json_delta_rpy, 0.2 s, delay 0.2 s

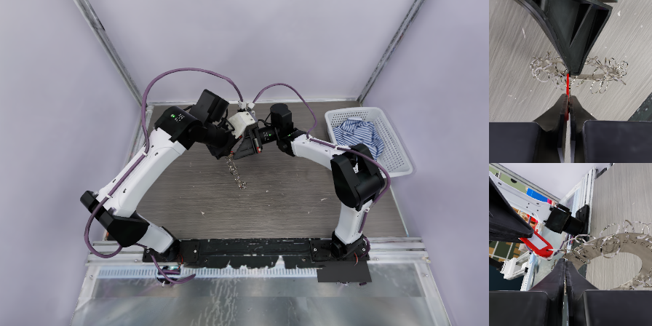R 280 58 223, -30 95 -5, 56 13 -81, 2. L 264 81 273, 33 -44 -83, -86 -50 -8, 3. Camera -112 15 856, 49 2 -87, 0 -100 -3

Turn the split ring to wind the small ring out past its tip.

{"right": {"position": {"x": 0.0, "y": -0.2, "z": 0.7}, "grip": 0.00}, "left": {"position": {"x": 0.5, "y": 1.5, "z": -0.5}, "rotation": {"roll": -1.1, "pitch": 1.6, "yaw": 2.4}, "grip": 0.00}}
